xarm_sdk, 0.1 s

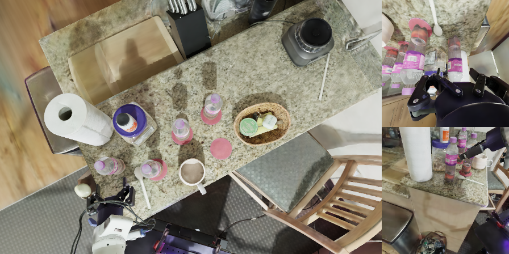R 382 323 170, 69 38 -61, -49 87 -2, 86. Camera 487 80 1079, 16 5 -99, 28 -96 0
arm.set_servo_cartesian([382.4, 322.5, 170.1, -178.3, 52.3, -149.2])
arm.set_gripper_position(844)

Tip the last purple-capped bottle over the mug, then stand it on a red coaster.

arm.set_servo_cartesian([389.1, 339.4, 165.4, -179.3, 52.0, -148.7])
arm.set_gripper_position(850)
